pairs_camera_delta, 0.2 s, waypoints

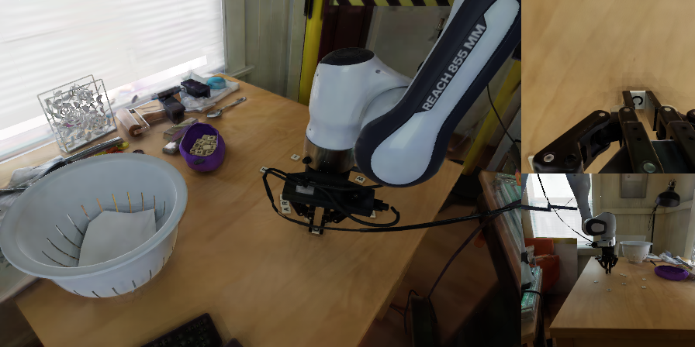R 113 106 665, -1 77 63, -97 -17 19, 17. Camera 521, 1 -77 -64

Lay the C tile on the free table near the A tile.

position x=-3 y=+2 z=+3 rotation rx=+0.1 ry=-0.3 rz=+0.0 grip=-11
